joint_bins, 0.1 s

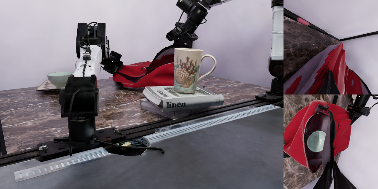R joints 41 93 80 -40 13 -74, 364 -164 195, 60 19 -78, 74 23 63, 9. L joints -27 159 138 -4 32 -57, 595 -3 86, 44 -82 -36, -12 -45 88, 0. Camera -552 563 269, 83 -49 -25, -51 -86 -1

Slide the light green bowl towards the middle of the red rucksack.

128 126 125 129 128 128 16 128 128 129 128 128 128 0
